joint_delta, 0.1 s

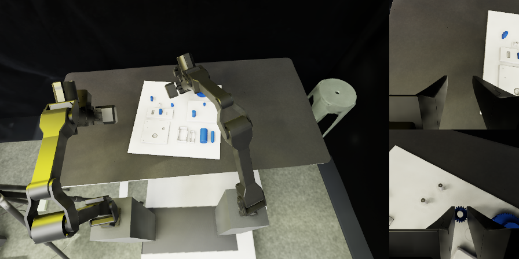R joints 21 127 102 -29 0 0, 529 -48 67, 54 21 -81, 36 -93 0, 12. L joints 6 73 65 -47 3 5, 330 277 182, 57 0 -82, 1 -100 0, 32. Camera -115 -49 865, 47 -3 -88, -8 -100 0

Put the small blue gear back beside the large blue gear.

R492475453523499498488 L500500500500500500499
